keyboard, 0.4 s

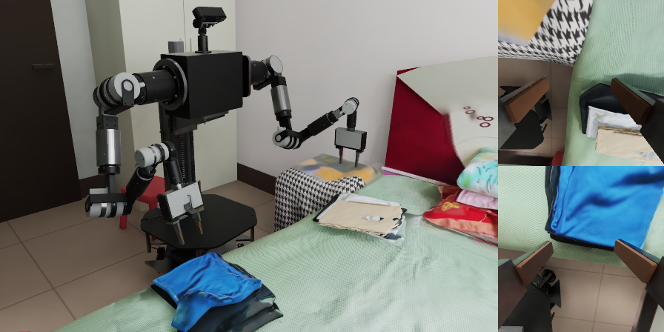R -191 661 1144, 22 96 -17, -64 2 -77, 74. L 485 644 1812, 3 100 2, 76 -1 -65, 74. Base. Camera 798, 0 34 94, 100 0 0

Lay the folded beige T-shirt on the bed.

B 9 -6 2.3
